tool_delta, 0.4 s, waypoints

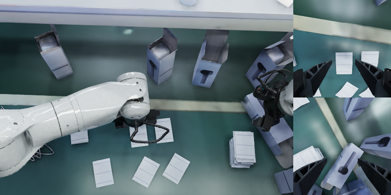R 359 840 296, -7 97 23, 50 -16 85, 84. L -33 927 274, 0 100 1, 99 0 13, 75. Camera 969, 0 93 37, 100 0 0

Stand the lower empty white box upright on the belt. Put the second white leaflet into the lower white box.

R472510512503500536501 L500500500500500500501
